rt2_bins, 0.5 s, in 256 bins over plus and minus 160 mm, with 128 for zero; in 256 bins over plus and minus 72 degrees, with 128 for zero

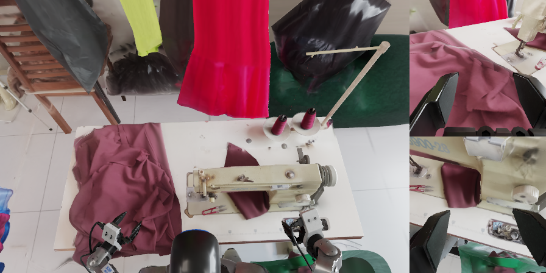R 157 -302 215, 69 26 -68, 30 -95 -6, 69. L 193 242 139, 81 -52 -27, -53 -85 5, 62. Camera 19 -19 1122, 44 -1 -90, -4 -100 -1

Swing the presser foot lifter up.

0 127 120 115 127 133 125 60 141 113 126 129 127 118 94
